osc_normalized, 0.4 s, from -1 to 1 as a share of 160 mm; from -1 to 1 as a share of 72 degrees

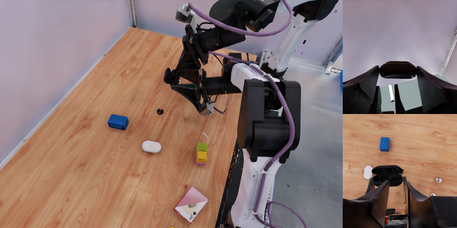R 298 -60 265, 85 18 -49, 20 -98 -2, 32. L 298 -37 212, 94 25 -25, -25 97 4, 68. Camera 128 441 700, 22 -57 -79, -93 -37 0

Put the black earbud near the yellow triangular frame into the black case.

[0.000, 0.002, -0.003, 0.000, 0.000, 0.000, 0.31, 0.000, 0.000, 0.000, 0.000, 0.000, 0.000, -0.16]
